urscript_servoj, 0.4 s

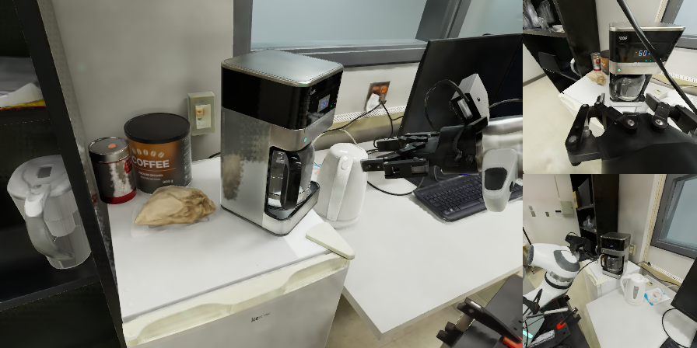R joints 53 -76 -92 -167 -146 159 -114, 440 40 388, 86 31 -41, 33 -94 -1, 88. Camera 159 506 659, 66 -53 -54, -59 -81 7
servoj([0.9328, -1.3190, -1.5987, -2.9062, -2.5504, 2.7812, -1.9973])
rq_move(0)

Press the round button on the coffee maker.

halt
